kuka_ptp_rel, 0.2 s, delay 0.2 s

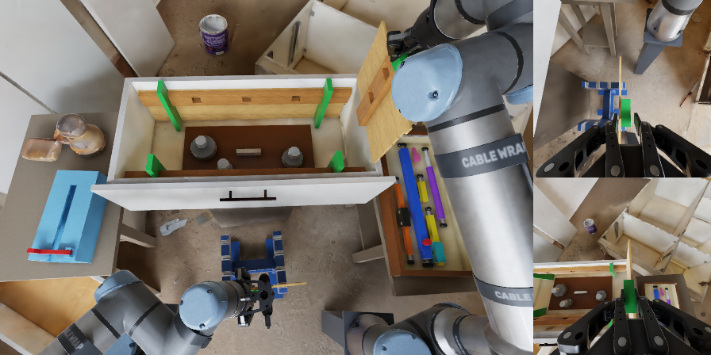R joints -68 -95 -66 -85 83 16, 625 -276 1030, 42 3 -90, 7 -100 0, 21. L joints -126 -58 -144 -57 80 44, 123 28 649, 4 -25 -97, -99 -14 0, 36. Camera 148 6 1476, 37 -1 -93, 4 -100 2

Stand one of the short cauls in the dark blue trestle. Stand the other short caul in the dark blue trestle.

R: GRIP(0.2)
L: PTP_REL {A1 0.02, A2 0.12, A3 0.05, A4 -0.18, A5 0.00, A6 0.02}
L: GRIP(52.3)
